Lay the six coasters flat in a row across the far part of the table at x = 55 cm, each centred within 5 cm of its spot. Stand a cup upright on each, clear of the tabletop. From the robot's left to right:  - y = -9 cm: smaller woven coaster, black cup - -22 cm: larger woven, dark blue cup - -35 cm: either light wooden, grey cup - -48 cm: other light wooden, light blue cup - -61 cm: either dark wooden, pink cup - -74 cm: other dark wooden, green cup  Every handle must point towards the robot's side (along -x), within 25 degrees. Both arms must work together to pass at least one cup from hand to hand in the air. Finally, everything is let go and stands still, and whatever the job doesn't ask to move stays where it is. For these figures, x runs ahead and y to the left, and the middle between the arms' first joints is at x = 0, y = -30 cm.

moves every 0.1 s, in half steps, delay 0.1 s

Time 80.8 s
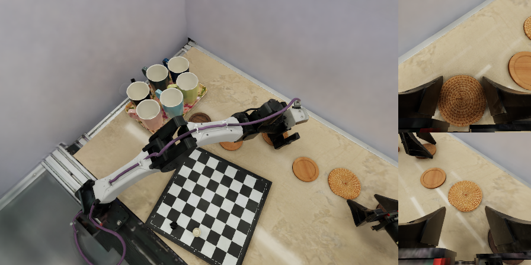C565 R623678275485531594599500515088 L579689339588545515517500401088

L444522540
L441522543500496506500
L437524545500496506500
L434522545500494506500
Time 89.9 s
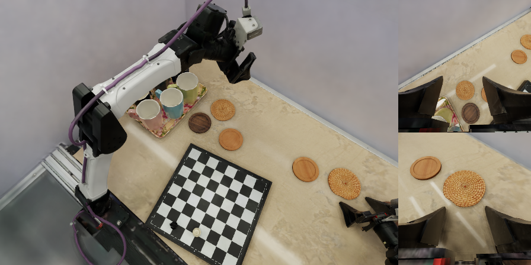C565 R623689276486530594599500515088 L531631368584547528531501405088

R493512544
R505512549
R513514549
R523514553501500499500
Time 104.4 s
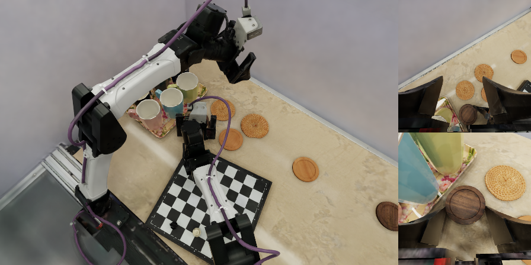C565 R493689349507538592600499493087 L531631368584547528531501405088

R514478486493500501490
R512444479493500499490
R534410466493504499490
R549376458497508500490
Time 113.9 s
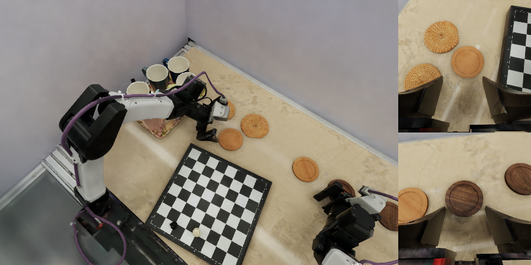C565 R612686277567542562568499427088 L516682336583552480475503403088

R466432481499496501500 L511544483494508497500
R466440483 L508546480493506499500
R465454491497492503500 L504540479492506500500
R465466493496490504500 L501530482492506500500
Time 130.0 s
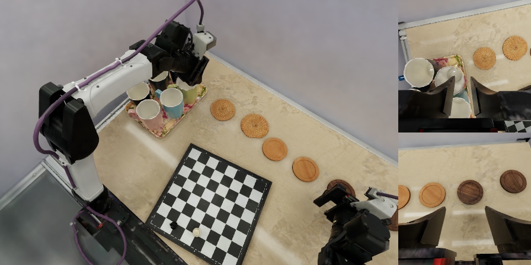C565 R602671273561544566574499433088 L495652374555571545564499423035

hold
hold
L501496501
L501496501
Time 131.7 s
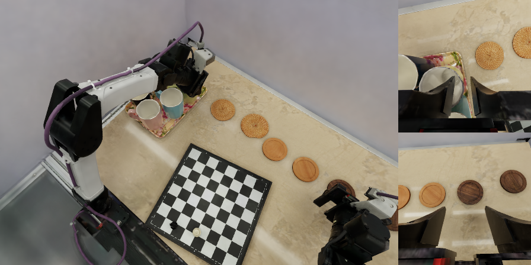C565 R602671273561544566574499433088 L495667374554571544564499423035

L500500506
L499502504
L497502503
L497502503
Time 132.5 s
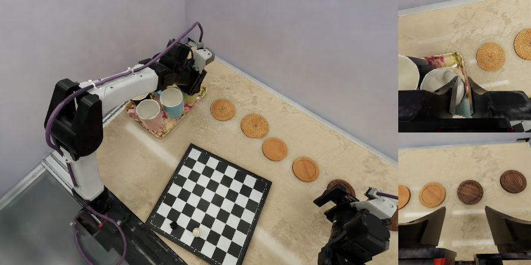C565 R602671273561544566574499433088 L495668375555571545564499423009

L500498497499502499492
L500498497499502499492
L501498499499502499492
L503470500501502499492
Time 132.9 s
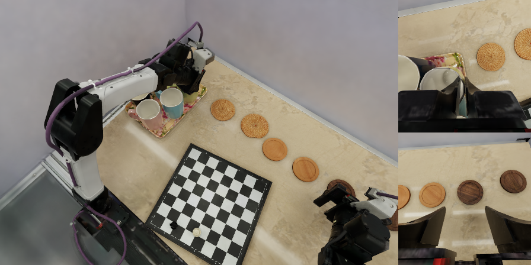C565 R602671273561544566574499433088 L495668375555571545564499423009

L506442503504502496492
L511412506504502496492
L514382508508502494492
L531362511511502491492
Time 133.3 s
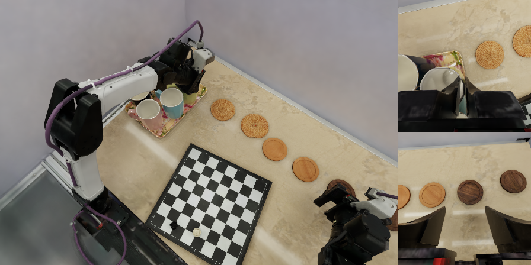C565 R602671273561544566574499433088 L495665374554573541563497423009

L545356511514504491492
L566362492513504493492
L582374474511502494492
L589402449507498496492
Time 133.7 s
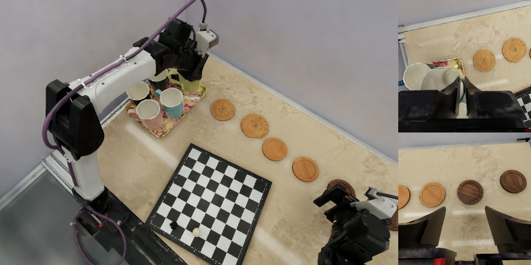C565 R602671273561544566574499433088 L501648375557569544562498421009

L583420438506492497492
L567430443506486497492
L559432448507480496492
L557430453511476494492
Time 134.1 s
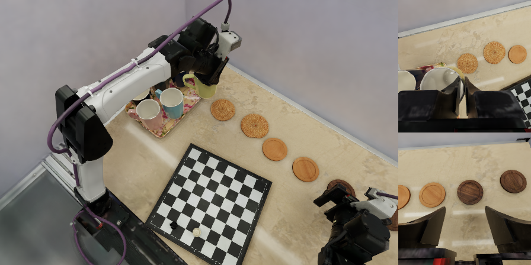C565 R602671273561544566574499433088 L514644363557572540560496420009

L559430451513474493492
L560434447511472491492
L560438444511472491492
L556442446513470490492
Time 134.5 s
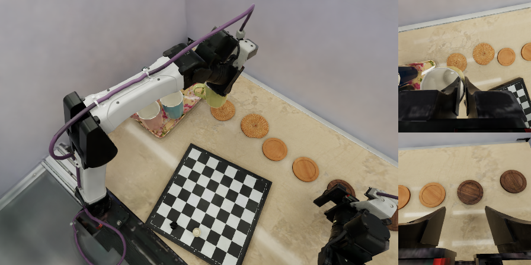C565 R602671273561544566574499433088 L523642352554573543565496424009

L553448446511468491492
L553452446513468490492
L553452446513468490492
L552460447513468490492
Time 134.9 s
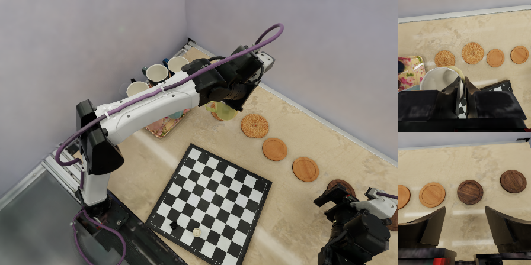C565 R602671273561544566574499433088 L531643340550574546571496430009

L549464447513466490492
L547470449513466490492
L543478450513466490492
L542484451513466490492
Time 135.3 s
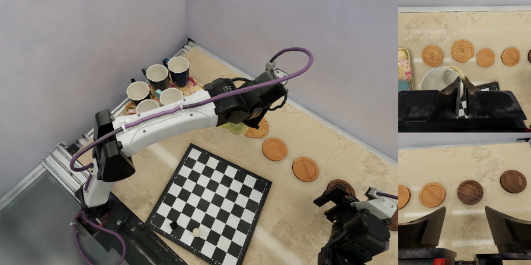C565 R602671273561544566574499433088 L540646329545574550577496436009

L540488456514468491492
L536496463514470491492
L529500470515472493492
L520498480514474494492
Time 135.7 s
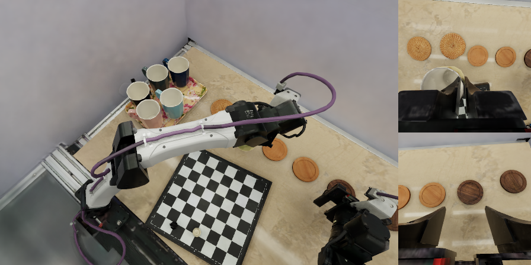C565 R602671273561544566574499433088 L546654319540575552582497442009

L514488489515476493492
L513472498517480491492
L507466504517484491492
L507464507517486491492
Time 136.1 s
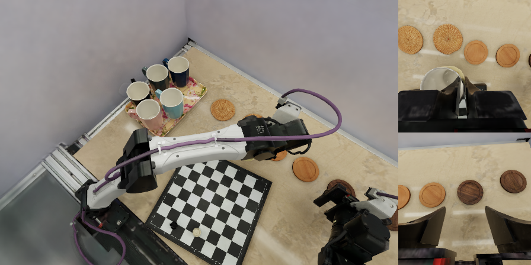C565 R602671273561544566574499433088 L548661315536576554585498447009

L506468508517488491492
L506472508518488493492
L506476506517490494492
L507482504517490494492
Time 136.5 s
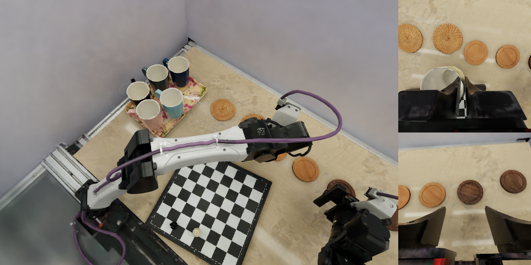C565 R602671273561544566574499433088 L548661315535576555586498448009

L506488506516490496492
L504488507516490496492
L503482508517490494492
L503474508517492494492
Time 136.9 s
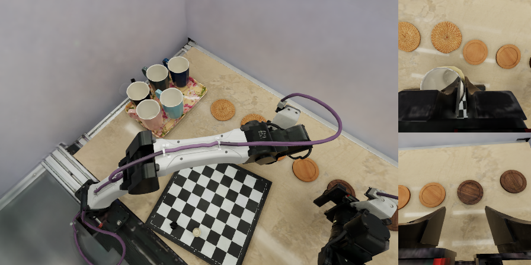C565 R602671273561544566574499433088 L549664315534576555586498449009

L503468508517492494492
L504462510518492493492
L506462508518492493492
L504464510515492493492
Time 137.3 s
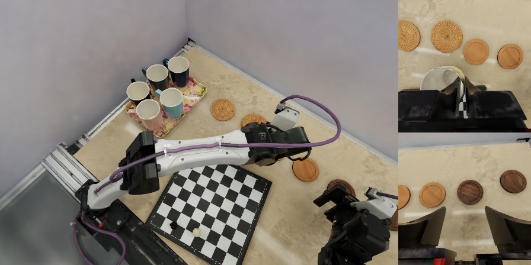C565 R602671273561544566574499433088 L549664314534575557586499449009

L502466510513494493492
L499470513510494496492
L497474514507496496492
L496476510
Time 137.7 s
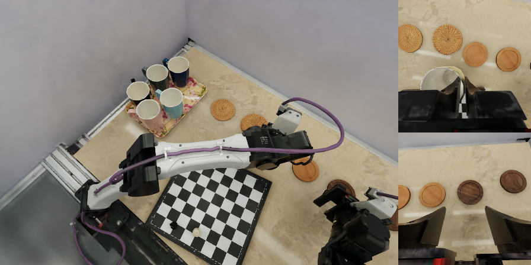C565 R602671273561544566574499433088 L549663315533572561587501451009

L499478507
L499480504
L500480503
L500480503
L501484501
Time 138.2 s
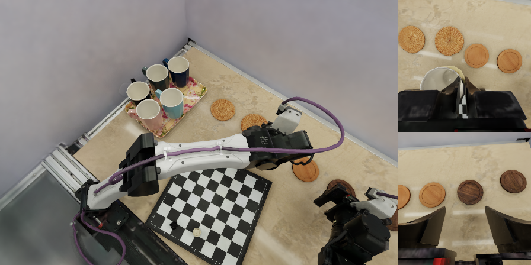C565 R602671273561544566574499433088 L549662315533571562588501452009

L500488500
L501496499
hold
L501504499
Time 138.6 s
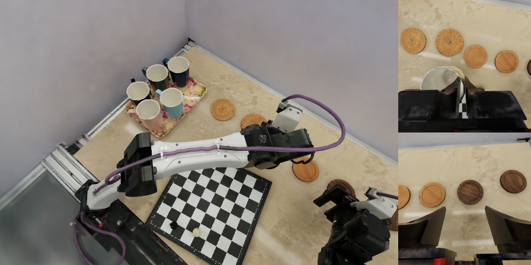C565 R602671273561544566574499433088 L549660315535571562588500452009

L501504499
L501504499
L503504497
L501504499
L501504499
L501504499
L503516497
L503530497
L501542499
L499556499
L494564497
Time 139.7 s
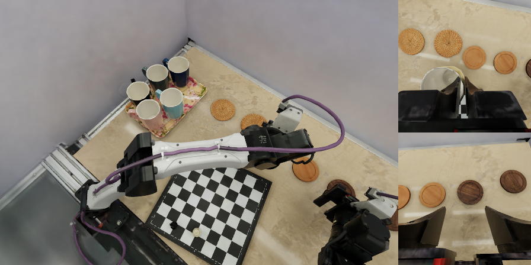C565 R602671273561544566574499433088 L550662315535570562587499452009

L494558497
L500540497
L499528499
L497518497
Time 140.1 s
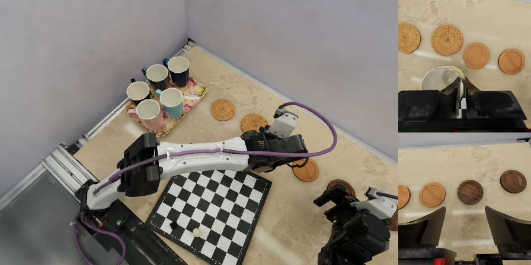C565 R602671273561544566574499433088 L550667315535570562587499451009

L494518497
L491518497499500504527
L490516496499500504527
L490514496499500504524
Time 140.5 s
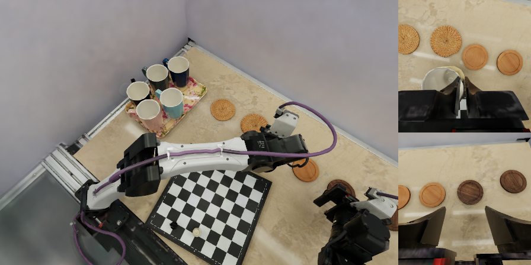C565 R602671273561544566574499433088 L551667315536569562587498451033

L489518497497500506500
L486524497497500509500
L486530497496500510500
R480488517499498501500 L486502495496500510500
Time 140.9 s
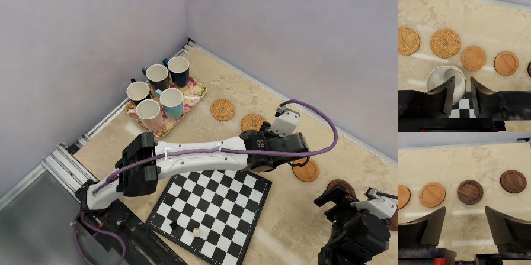C565 R602671273561544566574499433088 L551665316538568562587497451034

R458474534496498504500 L486474495496500510500
R457472536 L487468496497500509500
R451462539496500504500 L489444500499504504500
R454460530494506506500 L479446507499508507500
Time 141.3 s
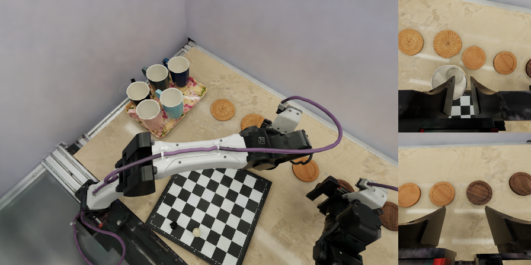C565 R595669280556546569577500437088 L551659316537569562587497451034

R449458532492508506500 L470438510497512509500
R442448539492506506488 L462420522497522506500
R441450537492506506488 L452410532497530500500
R445458530490508507491 L447416535499534501500
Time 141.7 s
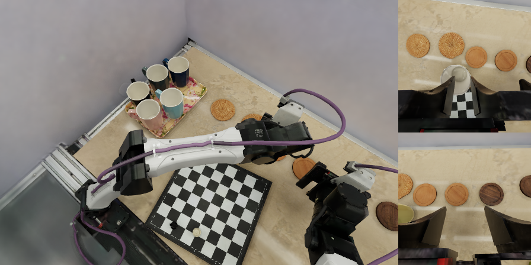C565 R585662288554549569579501438077 L546651318539570560583500445034

R445468528489508509482 L444440535497538503500
R444476529486508509483 L457464533497542503500
R444484529483508509488 L462488527497546506500
R442492530480508509480 L461500529497546506500
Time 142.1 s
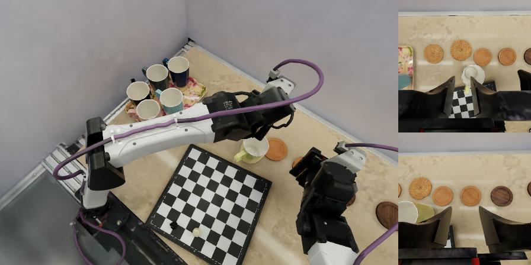C565 R575653296551551569579503439060 L535640325547570554575502433034

R441496529480508509481 L462498530499548501500
R442498528482508507486 L465494530499548499500
R441502529482508507492 L464496532499548496500
R440504528482506507493 L464498534500548494500
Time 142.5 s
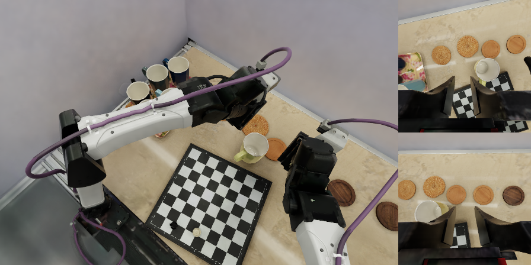C565 R564650305548556567580503440039 L526639332553571545562504422034

R441506529482506507495 L464508532499548496500
R441512529482506507500 L464512532499550496500
R440518530482506504500 L464516532499552496500
R441524529482506504500 L464520529499550496500
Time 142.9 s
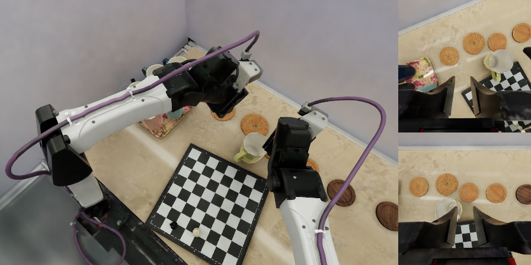C565 R553648313544561566581505442035 L516640340560572536548504412034

R441530529480506503500 L461520529499552496500
R441532529482506504500 L461522529497552494500
R444532529483508503500 L461522526497552494500
R451532519482508502500 L454528525496554496500
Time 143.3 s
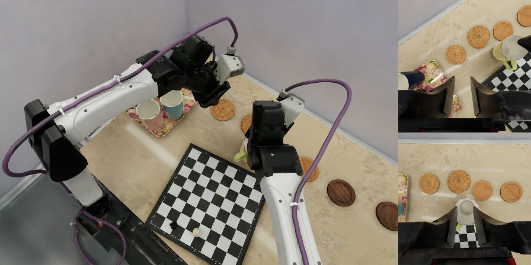C565 R541650322540565564582506443035 L507642348565571526532506405034

R459532513483506500500 L448536522493556499500
R470530505483506500500 L452542515492552500500
R489526492486508497500 L449548518489554500500
R501520484487508496500 L454548522487556499500
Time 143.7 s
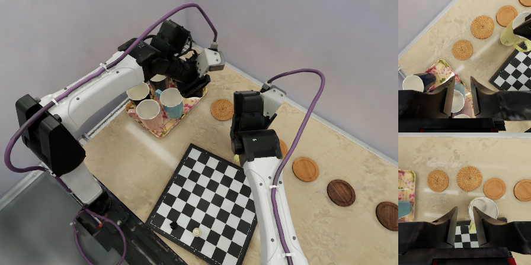C565 R534653327538568562582506444035 L496644355568572516514509401034

R510516479489508494500 L461542520487552499500
R511510483491508494500 L461540517486550497500
R511508489494506494500 L463538506486548497500
R513508490494506494500 L470534502484544496500
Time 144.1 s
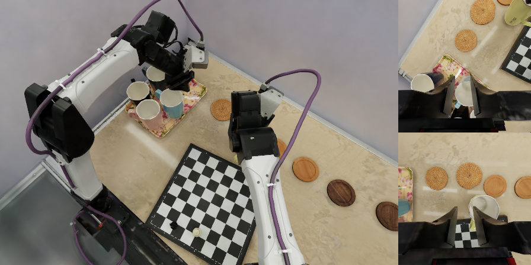C565 R534654326539570560582504443035 L488648363568573504494510401034

R511508491494506494500 L473532496483538495500
R507508493496504496500 L484528487480530495500
R504504496 L490526485480526495500
L494524483479522493500
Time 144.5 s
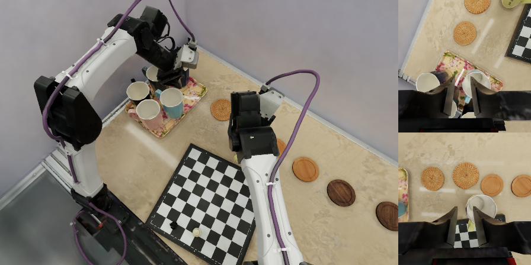C565 R535655325542570558580501441035 L482650366566575495481511402034

L494524486480518492500
L493524487479516493500
L494524489479514493500
L497522489480514492500
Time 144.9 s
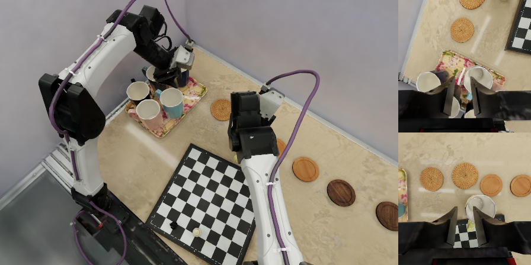C565 R535655325542570558580501440035 L480650368565575491474511404034

L497524486477512492500
L501522482477510492500
L505518483477506492500
R499496501 L511518480477504492500
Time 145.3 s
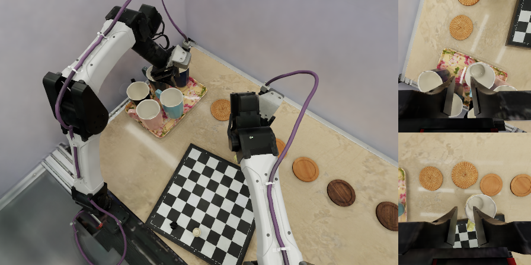C565 R535656325542571557580500440035 L478651369565575489470511405034

R499494501 L512516479479502490500
R499494501 L513518481479502490500
R499494501 L513518481479502490500
R499492501 L511518483480502492500
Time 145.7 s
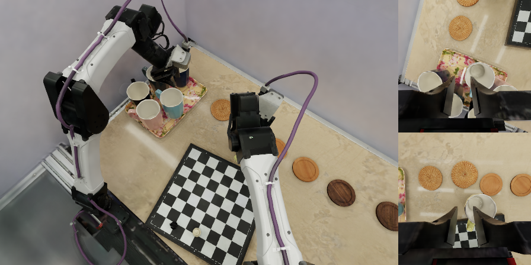C565 R535656324542571556580500440035 L478652368565574486469509405034

R497490503 L508512489484500493500
R499490504 L507498493491500494500
R499490504 L506490497
R500490503 L503490500
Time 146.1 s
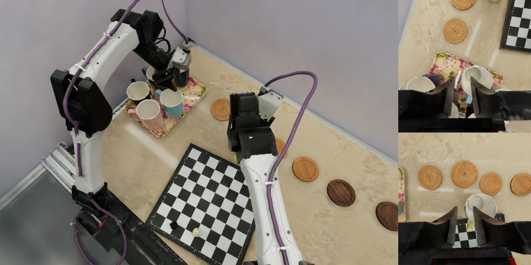C565 R535656324542571556580500440035 L479653366567571480469503405034

R500490503
R500490503
R499492501
R499492501
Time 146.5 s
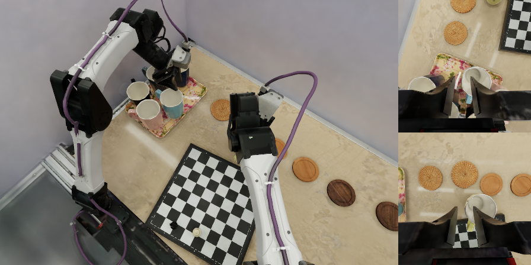C565 R535656325542571557580500440035 L479653366568571480469503405034

R500492500
R500492500
R500492500
R500492500
R500492500
R500492500
R500494500
R500494500
R500494500
hold
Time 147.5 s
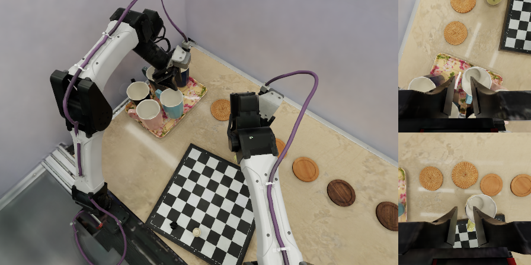C565 R535655325542570557580501440035 L479653366568571480469503405034

hold
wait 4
R500504500
R500504500
R501504499
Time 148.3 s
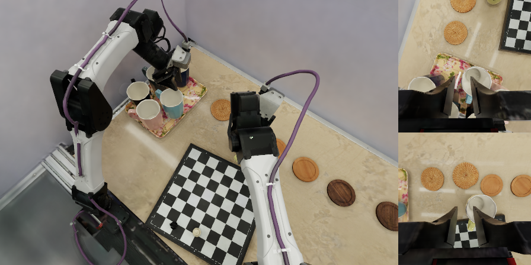C565 R535654325542570558580502441035 L479653366568571480469503405034

R500508497
R501512496
R500512497
R506528497497498500500
R510544496497496500500
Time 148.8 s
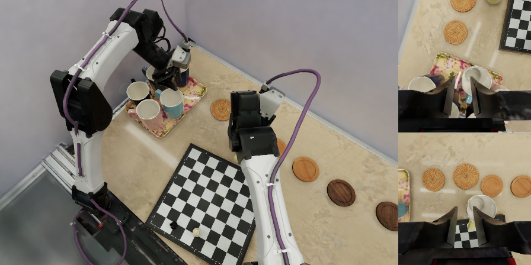C565 R535654325541570558580502441035 L479653366567571480469503405034

R511556497
R511548506
R509530517508498500500
R507522518511498500500
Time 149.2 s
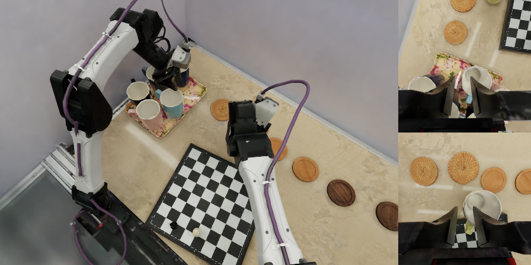C565 R534666322540574555582498442035 L479653366567571480469503405034

R510518518511498500500
R509522514510500498500
R510512513508500497500
R511500511508500497500
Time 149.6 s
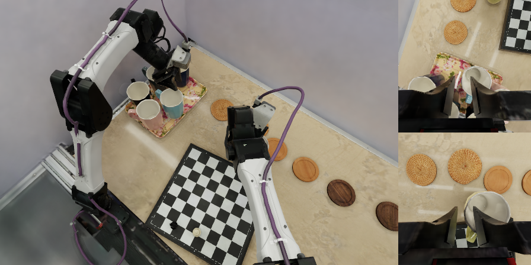C565 R534670323540573556582500443035 L479653366567571480469503405034

R513494510507500499500
R514494505
R513494504
R511494503
